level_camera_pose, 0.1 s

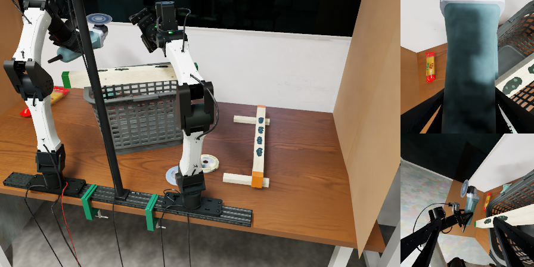R -212 348 1157, -67 10 73, 36 91 20, 86. L -466 446 1226, 15 80 58, 89 14 -43, 56. Camera 853, 0 56 83, 100 -1 0
R447587539433510573536591520086 L383612556515580558589514457056

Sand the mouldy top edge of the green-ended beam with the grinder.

R447585538424505565536586536086 L403592547532563570588507453016
